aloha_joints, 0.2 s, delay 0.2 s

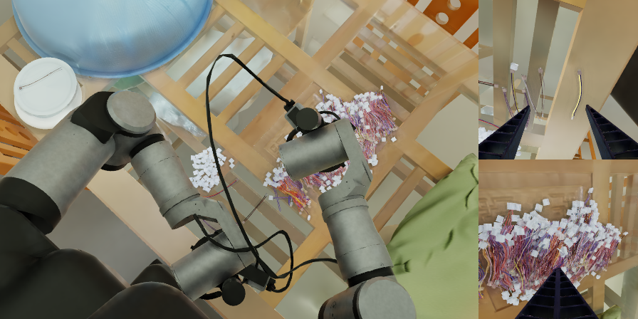R joints -80 -13 70 -52 -51 66 -111, 529 12 73, 39 6 -92, 92 -10 38, 2. L joints -61 29 -81 -121 52 93 58, 170 37 40, 0 0 -100, -96 -28 0, 80. Camera 200 -2 996, 17 15 -97, 67 -74 0
[-1.058, 0.504, -1.418, -2.115, 0.903, 1.625, 1.013, 0.77, -1.405, -0.223, 1.220, -0.904, -0.890, 1.149, -1.938, 0.02]

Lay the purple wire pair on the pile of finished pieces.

[-1.101, 0.490, -1.465, -2.107, 0.918, 1.588, 0.979, 0.77, -1.414, -0.197, 1.218, -0.844, -0.892, 1.125, -1.959, 0.00]
